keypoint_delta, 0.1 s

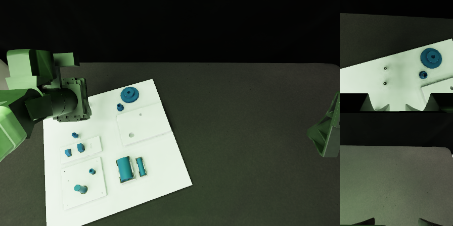R 286 335 132, 2 68 73, 100 -1 -2, 74. L -246 467 252, -3 80 60, 100 0 5, 27. Camera 567, -2 88 47, 100 2 0

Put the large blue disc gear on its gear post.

R500500500500500500500500500 L528510533516489509507489517
